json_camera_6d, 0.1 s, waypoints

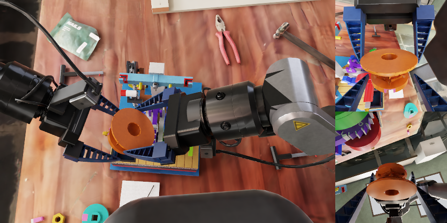R -62 34 515, -89 19 42, -12 79 -60, 92. L -98 52 540, 82 41 39, -12 80 -59, 88. Camera 775, 0 -37 -93
{"right": {"position": [-0.062, 0.034, 0.515], "rotation": [0.450, 0.579, 0.680, -0.117, 0.793, -0.597], "gripper": 0.092}, "left": {"position": [-0.098, 0.052, 0.540], "rotation": [0.556, -0.440, -0.705, -0.119, 0.797, -0.592], "gripper": 0.088}}

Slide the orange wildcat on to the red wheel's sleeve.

{"right": {"position": [-0.065, 0.028, 0.507], "rotation": [0.367, 0.653, 0.663, -0.124, 0.740, -0.661], "gripper": 0.075}, "left": {"position": [-0.108, 0.044, 0.531], "rotation": [0.432, -0.555, -0.711, -0.117, 0.747, -0.654], "gripper": 0.088}}
